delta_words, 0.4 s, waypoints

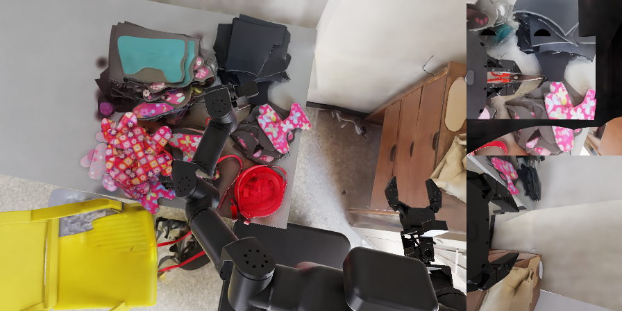R 569 1064 116, 6 24 97, 100 1 -7, 108. L -8 1268 399, 8 99 13, 26 11 -96, 22. Camera 1303, 0 99 16, 100 0 0

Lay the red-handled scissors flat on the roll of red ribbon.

L right 21 up 59 near 19 tipaway 1 cw 1 tipleft 3 close 22
